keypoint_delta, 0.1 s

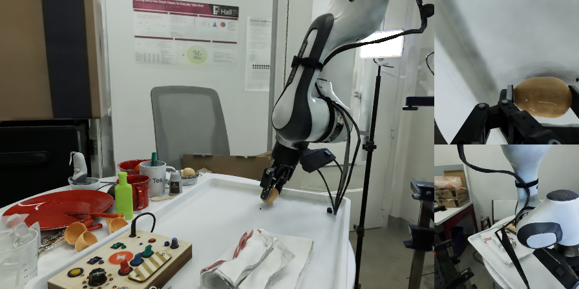R 155 294 793, -24 95 22, -67 1 -74, 65. Camera 328, 0 18 98, 100 -1 0

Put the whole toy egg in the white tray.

R491506510473499475526500535
